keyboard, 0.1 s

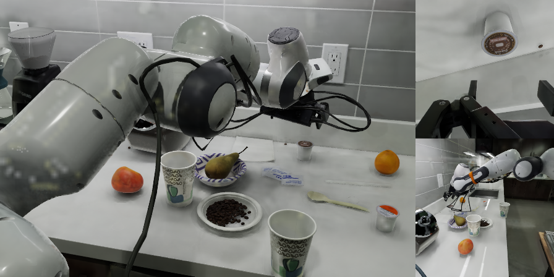R 280 484 1093, 33 82 47, -81 0 58, 72. Camera 596, 0 44 90, 100 0 0

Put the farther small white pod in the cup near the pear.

> x1
